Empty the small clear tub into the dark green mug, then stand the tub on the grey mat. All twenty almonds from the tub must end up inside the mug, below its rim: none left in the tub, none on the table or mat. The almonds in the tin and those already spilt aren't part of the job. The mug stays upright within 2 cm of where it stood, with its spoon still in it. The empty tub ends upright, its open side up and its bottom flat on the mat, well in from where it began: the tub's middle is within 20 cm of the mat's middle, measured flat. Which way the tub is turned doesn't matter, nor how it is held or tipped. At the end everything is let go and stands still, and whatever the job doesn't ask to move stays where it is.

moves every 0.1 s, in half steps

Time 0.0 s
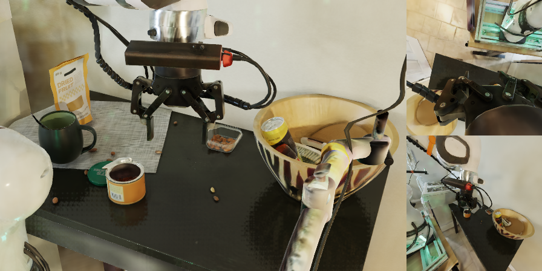C533 R489628432498597477401501514087e418522361

R504502521501510498500
R510506540505518496500
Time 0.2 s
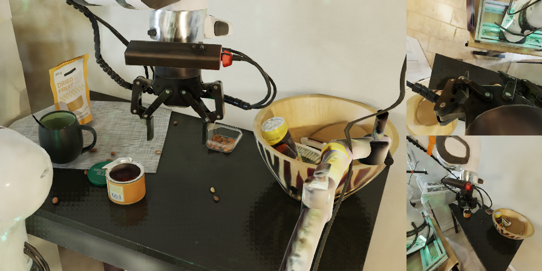C533 R489628433498597477401502516087e418522361

R517510569507532492500
R522514592508540493500
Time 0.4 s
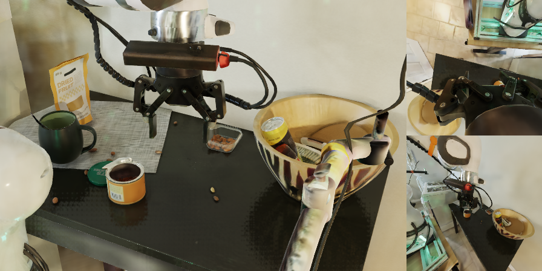C533 R490628436499598480403503523087e419521363

R522512588506536494500
R525516594505538496500
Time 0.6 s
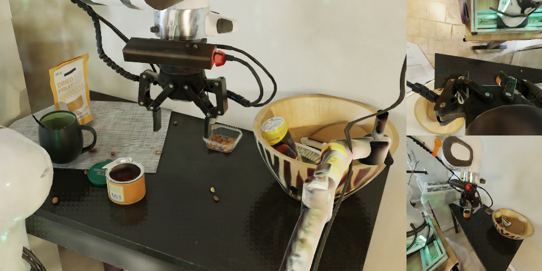C533 R491629442499598482405505532087e421520367

R528518598506542494500
R525516590506536497500
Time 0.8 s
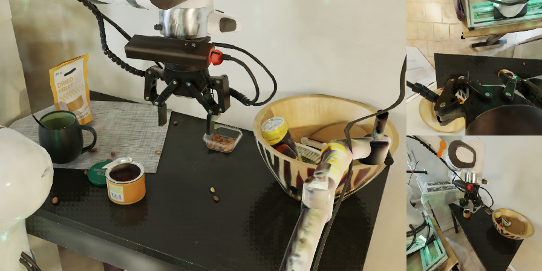C533 R493630448499599484409505540087e423519372

R526518593506538497493
R528520598506542497493
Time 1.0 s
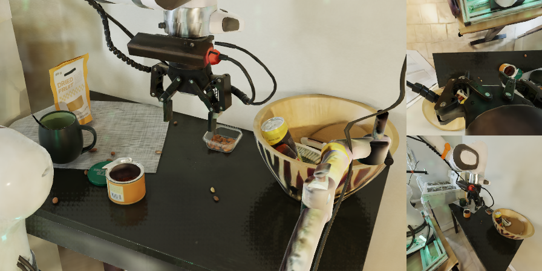C533 R494632453499599486413505548083e425518377

R524516589506538497495
R525520594506540497493
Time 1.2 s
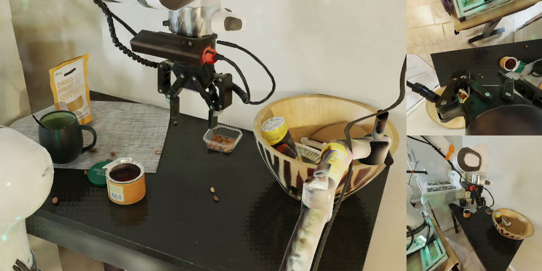C533 R495633458499599488417506555080e427518380

R525522599506542497493
R523520586505538498495
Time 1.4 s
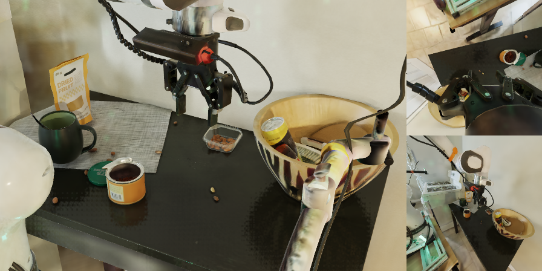C533 R497634465499600490424505564073e430518386

R524524592507540499493
R526526597508544498493
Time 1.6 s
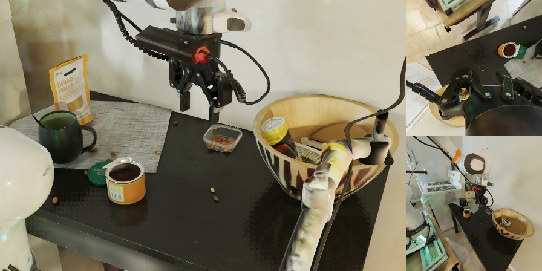C533 R498636470498600492430504571069e432518390

R524522584507536499493
R524526589507540499492
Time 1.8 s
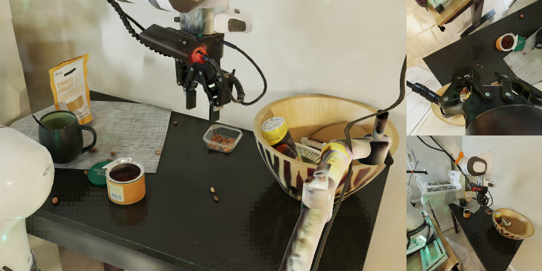C533 R500638475498600494437503577065e434519394

R525528594509544500492
R521524581507536499494
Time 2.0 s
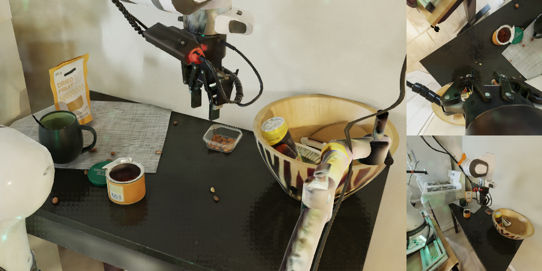C533 R501639480498600497445502583058e435520398

R521528585507540499492
R523532591509546500492
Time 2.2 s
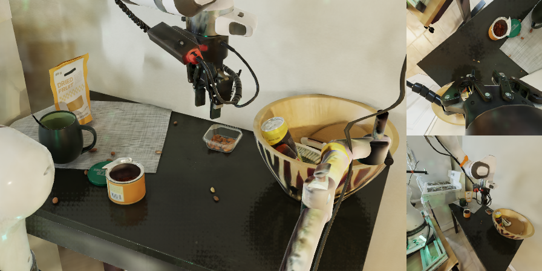C533 R502641484499600498450501587056e437520401

R525538599511552501488
R526542601511556504494
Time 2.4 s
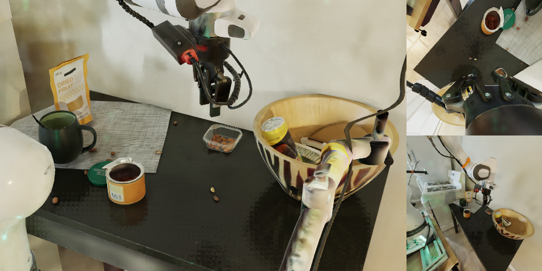C533 R504643491499600502464498593046e439522407

R525546599511556504491
R527548595511558504495
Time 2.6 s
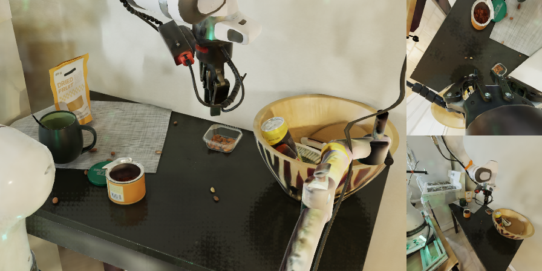C533 R505646495498600504474495596043e440524410

R524548589511558504495
R522548583510558506500
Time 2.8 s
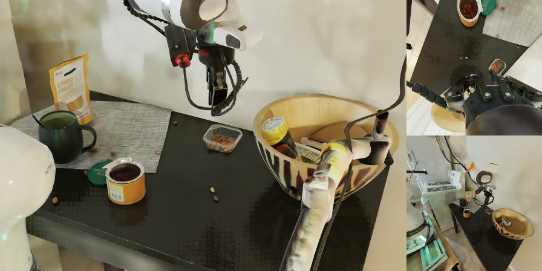C533 R507650502498600508491492599038e443526416

R518546574512556507500
R517542564512552507500
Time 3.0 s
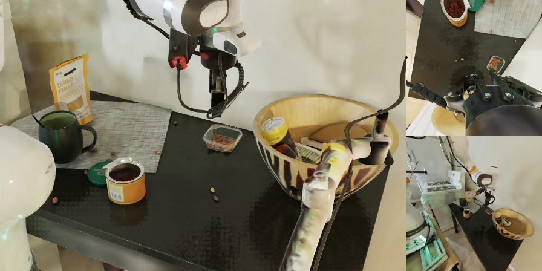C533 R508653506498599511504489599038e444528419

R515534552509542505500
R511530543508538507500
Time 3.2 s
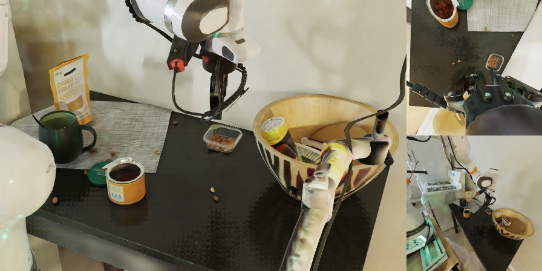C533 R508655508498599513512488598038e445529422

R509524537508534507500
R507522533509532505500
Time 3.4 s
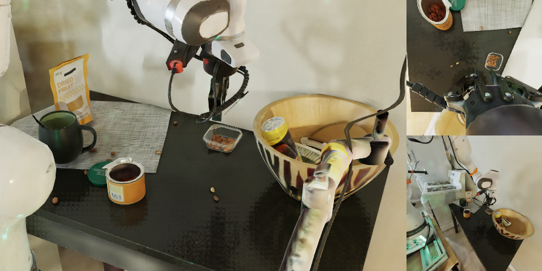C533 R509657510498599514522486597038e446531424

R506520531507528504500
R504516525505520503500
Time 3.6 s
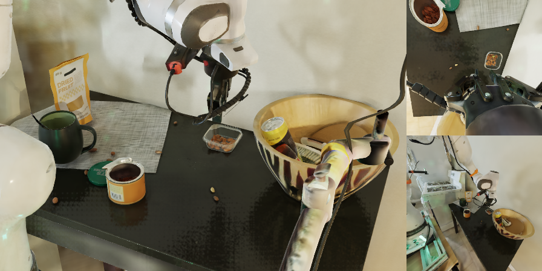C533 R509659511498599516528485595038e446531425

R502516524507520504500
R503516523506522506500
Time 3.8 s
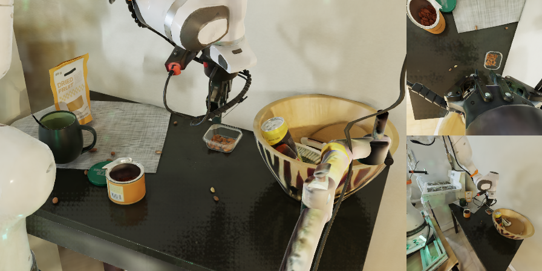C533 R509660512498599516531485594038e446532425

R502518522508526507500
R503516520506522506500
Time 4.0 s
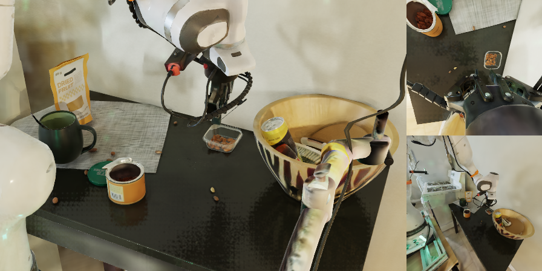C533 R509661512498598518537484592038e446532426

R502512517505514503500
R501508514503510502500
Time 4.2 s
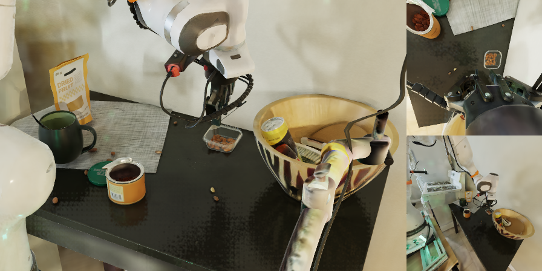C533 R509662513498598519540484590038e447533426

R501504514502506501500
R501502514502506501500
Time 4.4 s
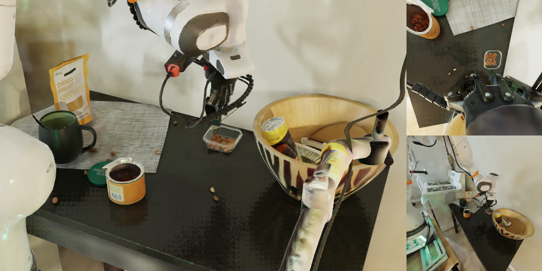C533 R509662513498598519540484590038e447533426

R501502514
R501502514
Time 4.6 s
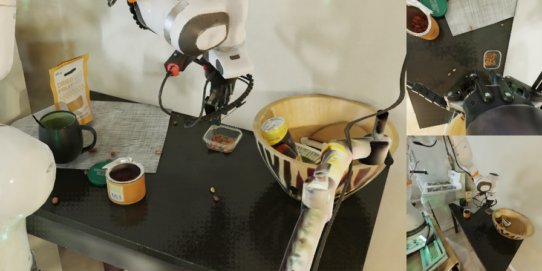C533 R509662513498598519541483590038e447533427

R501502510
R501502507
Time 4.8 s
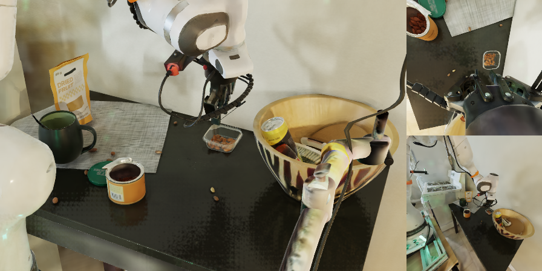C533 R509662514498598519542483589038e447533427

hold
hold
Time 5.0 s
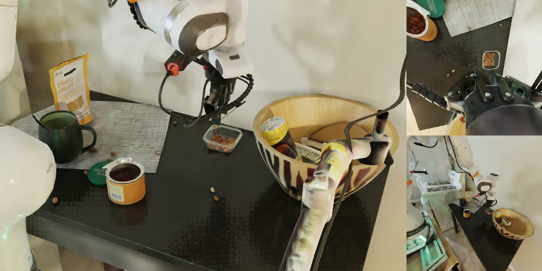C533 R509662515498598519542483589038e447533427

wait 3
R500524512
R501548523500498500500
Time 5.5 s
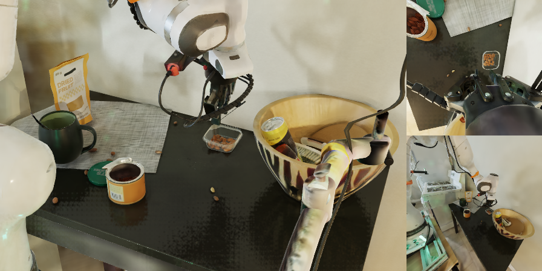C533 R509663515498598520543483589038e447534428

R499576534
R501592539
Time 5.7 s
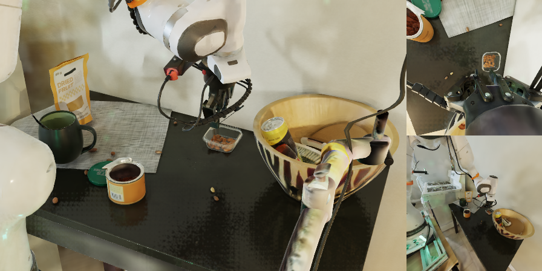C533 R509666517498598520543483589038e448535430

R506584535500494500500
R508576530501494498500
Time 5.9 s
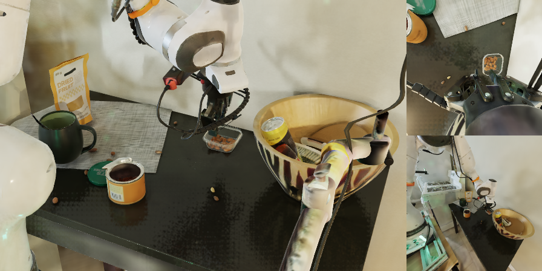C533 R508674520498598519543484589038e450540435

R511562525503494499500
R512550520503494499500
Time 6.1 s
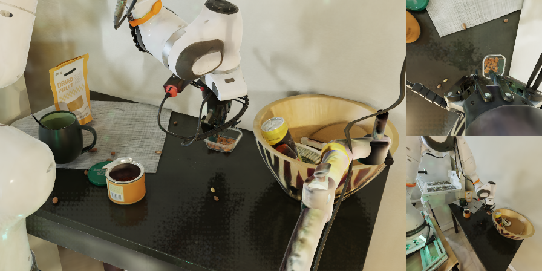C533 R508679521498598519543483589038e451543438

R509542517502494501500
R508534514502494501500
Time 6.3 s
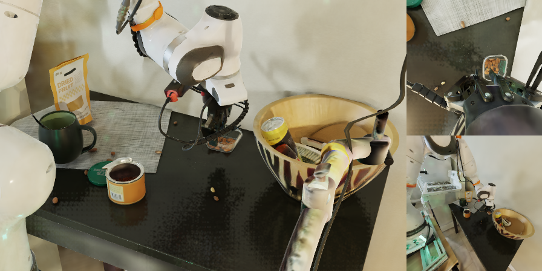C533 R508682522498598519543484589038e451545440

R508522511503494499500
R509518509503494499500
